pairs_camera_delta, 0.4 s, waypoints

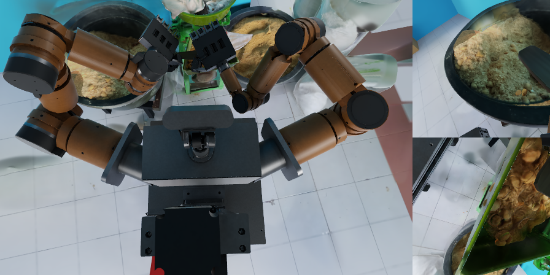R -30 -361 1035, -16 -4 99, -15 99 2, 27, tips -94 -80 143, -91 -106 144, -64 -120 142, -37 -90 42, -19 -109 34. L -201 -346 1050, -48 27 83, -23 -96 17, 24, tips -94 78 145, -99 116 143, -61 115 140, -37 91 42, -18 109 36. Camera 1591, -1 -25 -97

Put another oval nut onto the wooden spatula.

R: position x=+9 y=+1 z=-4 rotation rx=-0.6 ry=-2.5 rz=+0.1 grip=-1 thumb thumb_x=+0 thumb_y=+0 thumb_z=+0 ring ring_x=+0 ring_y=+0 ring_z=+1 little little_x=+0 little_y=+0 little_z=+1 | L: position x=-1 y=-3 z=+1 rotation rx=+0.4 ry=-0.4 rz=+0.1 grip=-1 thumb thumb_x=+0 thumb_y=+0 thumb_z=+0 index index_x=+0 index_y=+0 index_z=+0 middle middle_x=+0 middle_y=+0 middle_z=+1 ring ring_x=+0 ring_y=+0 ring_z=+0 little little_x=+0 little_y=+0 little_z=+0
